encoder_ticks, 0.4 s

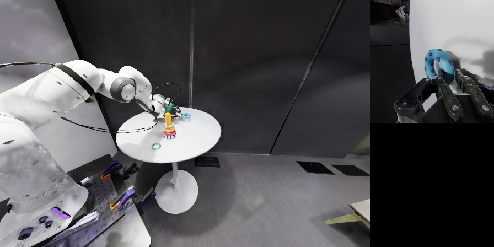R joints 14 63 15 -67 -91 133 24, 827 232 53, 71 -40 -58, -50 29 -81, 27. Camera 192 -485 498, 61 63 -49, 72 -70 -1
2205,2768,2220,1283,1013,3557,2324,27

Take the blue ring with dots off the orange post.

2216,2814,2213,1336,1008,3556,2330,0
